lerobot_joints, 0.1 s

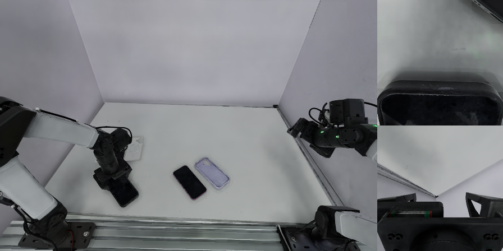R joints -1 50 43 -38 -3 32, 272 -399 202, 70 4 -71, 36 84 40, 99. L joints -29 91 40 -39 0 -74, 199 291 13, 0 0 -100, 71 -71 0, 75. Camera -198 11 652, 76 0 -65, 1 -100 2
{"right_j1.pos": -1.1, "right_j2.pos": 50.1, "right_j3.pos": 42.9, "right_j4.pos": -37.8, "right_j5.pos": -2.7, "right_j6.pos": 31.5, "right_grip.pos": 100, "left_j1.pos": -29.2, "left_j2.pos": 90.9, "left_j3.pos": 39.9, "left_j4.pos": -38.9, "left_j5.pos": -0.1, "left_j6.pos": -74.2, "left_grip.pos": 76}

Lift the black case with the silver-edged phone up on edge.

{"right_j1.pos": -1.1, "right_j2.pos": 50.1, "right_j3.pos": 42.9, "right_j4.pos": -37.8, "right_j5.pos": -2.7, "right_j6.pos": 31.5, "right_grip.pos": 100, "left_j1.pos": -29.4, "left_j2.pos": 86.5, "left_j3.pos": 43.8, "left_j4.pos": -47.8, "left_j5.pos": 0.2, "left_j6.pos": -74.3, "left_grip.pos": 51}
